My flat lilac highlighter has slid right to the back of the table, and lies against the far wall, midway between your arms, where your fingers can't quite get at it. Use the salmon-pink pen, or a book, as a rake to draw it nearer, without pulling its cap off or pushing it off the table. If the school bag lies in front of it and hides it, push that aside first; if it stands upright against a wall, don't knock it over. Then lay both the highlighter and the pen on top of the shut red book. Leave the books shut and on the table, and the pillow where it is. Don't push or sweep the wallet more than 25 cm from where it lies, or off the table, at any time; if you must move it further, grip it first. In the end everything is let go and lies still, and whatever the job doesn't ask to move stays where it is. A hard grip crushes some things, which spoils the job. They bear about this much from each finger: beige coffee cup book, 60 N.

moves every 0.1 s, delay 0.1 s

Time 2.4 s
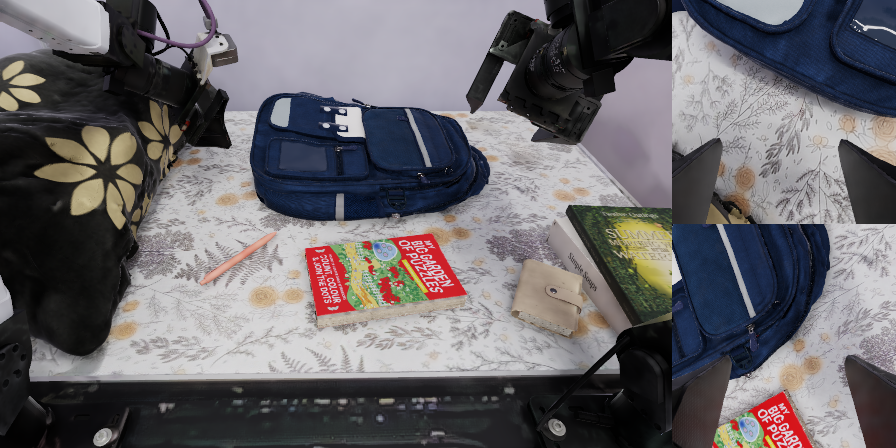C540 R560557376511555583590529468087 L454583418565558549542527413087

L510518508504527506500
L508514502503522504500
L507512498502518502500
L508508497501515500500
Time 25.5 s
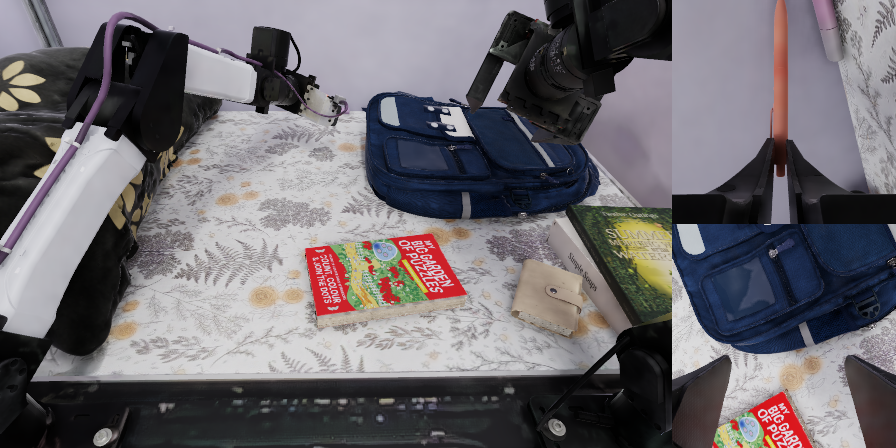C540 R560557376511555583590529468087 L480583468532539586466590471009

L499531510496500502492
L497538505493500503492
L495539501492500503492
L494534499492500503492
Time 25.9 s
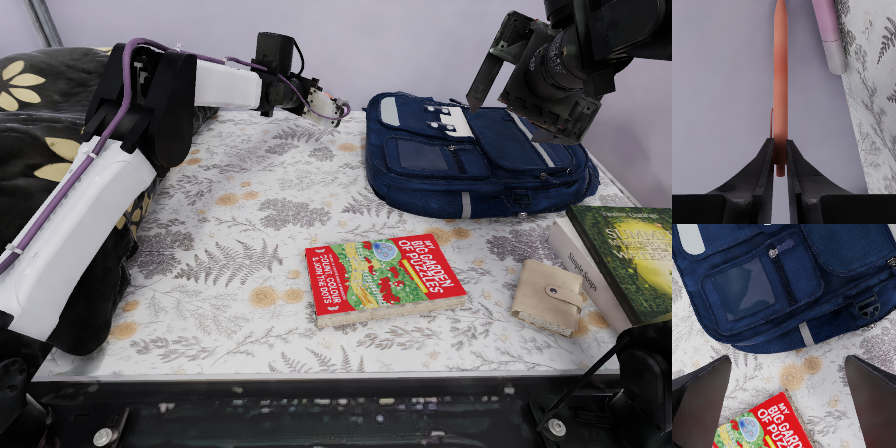C540 R560557376511555583590529468087 L481587471532539586466590471009

L494527499493500503492
L495518500495500502492
L494518499495500502492
L494518496495499502492
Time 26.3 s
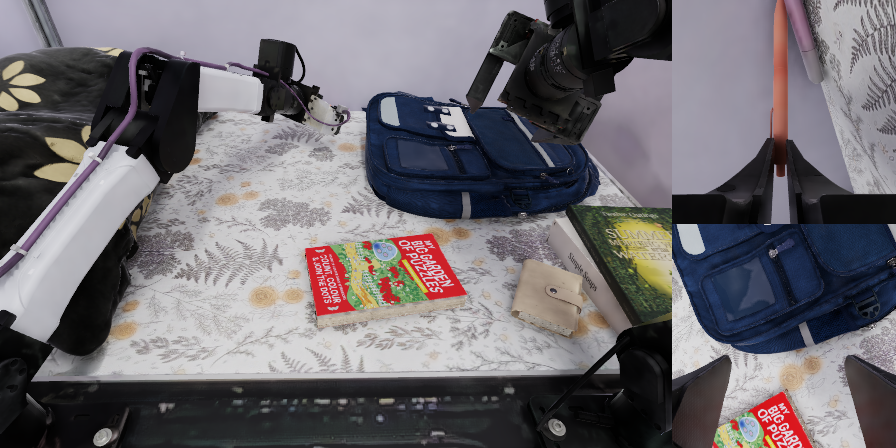C540 R560557376511555583590529468087 L481591471532542585465588469009

L494517494495499502492
L494517489494499503492
L494517484494499503492
L494516474492499504492
